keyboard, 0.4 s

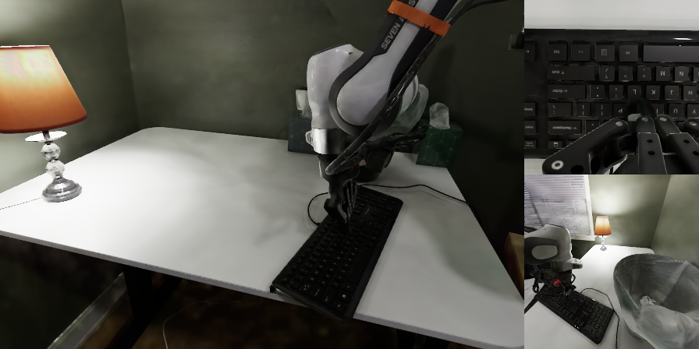R 174 374 543, 18 98 -11, -53 0 -85, 0. Camera 420, 0 43 90, 100 -1 0

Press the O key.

> f6
